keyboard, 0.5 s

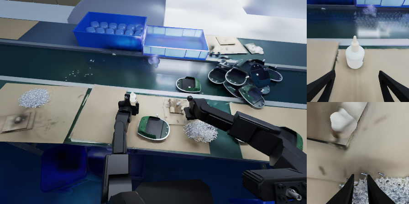R 261 746 405, -1 100 4, 99 1 12, 21. L -108 713 493, 11 42 90, 99 -1 -12, 74. Camera 775, 4 82 57, 100 -5 0

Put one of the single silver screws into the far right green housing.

R> a1 f3 s3 L> a1 r19 s16
